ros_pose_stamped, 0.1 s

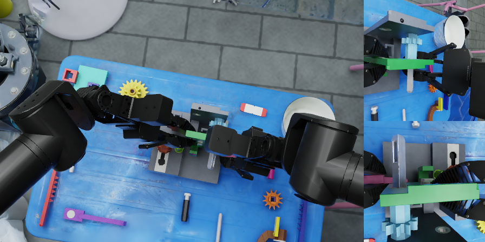R 320 -97 38, 10 36 -93, 98 -19 3, 13. L 348 -10 91, -14 -73 -67, -98 19 1, 8. Camera 172 0 1089, 21 0 -98, 1 -100 0
right_pose: {position: {x: 0.3202, y: -0.0970, z: 0.0375}, orientation: {x: -0.757, y: -0.626, z: -0.154, w: 0.110}}
right_gripper: {position: 0.0134}
left_pose: {position: {x: 0.3478, y: -0.0102, z: 0.0908}, orientation: {x: 0.584, y: -0.704, z: 0.256, w: 0.314}}
left_gripper: {position: 0.0082}

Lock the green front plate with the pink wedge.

right_pose: {position: {x: 0.3204, y: -0.0958, z: 0.0376}, orientation: {x: -0.756, y: -0.626, z: -0.155, w: 0.110}}
right_gripper: {position: 0.0261}
left_pose: {position: {x: 0.3486, y: -0.0101, z: 0.0905}, orientation: {x: 0.584, y: -0.703, z: 0.256, w: 0.313}}
left_gripper: {position: 0.0211}
